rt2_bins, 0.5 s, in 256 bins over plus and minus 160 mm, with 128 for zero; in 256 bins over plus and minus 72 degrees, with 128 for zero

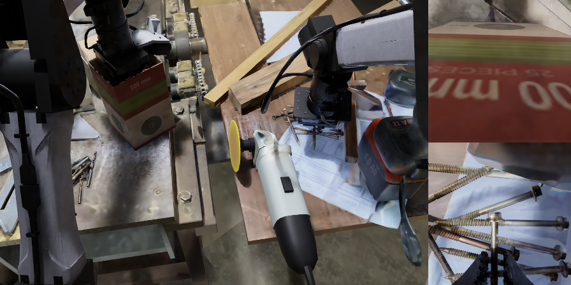R 426 -120 23, 27 -2 -96, -7 -100 0, 15. L 433 257 104, -3 0 -100, -69 -72 2, 12. Camera -83 0 567, 63 12 -77, 11 -99 -6

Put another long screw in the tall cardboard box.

0 128 128 128 128 128 128 244 129 128 128 129 128 128 194
